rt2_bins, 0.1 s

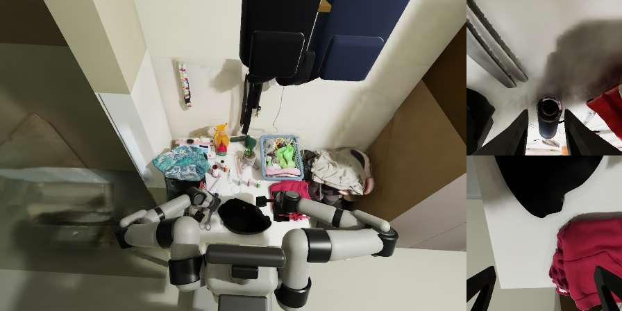R 301 -181 148, -1 0 -100, 100 -2 -1, 89. L 398 125 21, 42 -13 -90, 50 86 11, 32. Camera -140 40 1215, 57 -1 -82, 2 -100 3

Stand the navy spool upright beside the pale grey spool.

0 128 128 128 128 128 128 2 127 128 127 128 128 128 166
